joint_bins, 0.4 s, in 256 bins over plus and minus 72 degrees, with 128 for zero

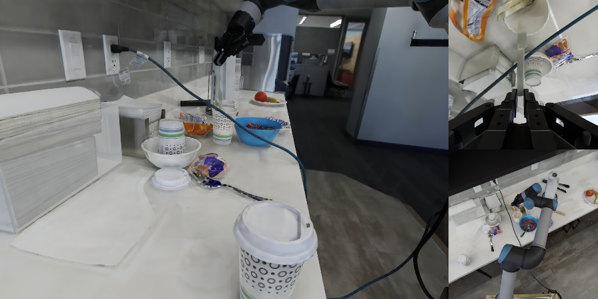R joints -195 -50 48 -79 -50 76, 789 87 272, 5 65 -76, -100 9 0, 9. Camera 266 728 296, 56 -75 -36, -78 -62 7

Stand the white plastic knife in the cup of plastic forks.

128 129 143 112 128 128 0
